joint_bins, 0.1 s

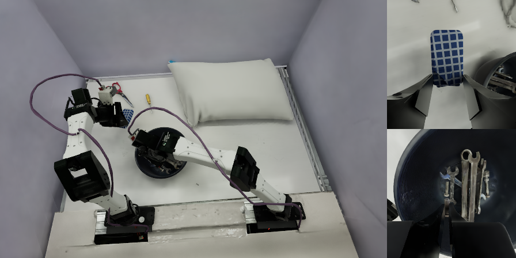R joints 67 134 128 -57 6 12, 207 188 104, 26 37 -89, 81 -58 -1, 8. L joints 18 95 78 -46 32 20, 378 350 147, 54 -38 -75, -25 -92 29, 51. Camera -111 41 969, 47 -1 -88, -3 -100 -1

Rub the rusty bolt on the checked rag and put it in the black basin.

128 128 125 131 128 128 1 129 129 123 139 124 129 35
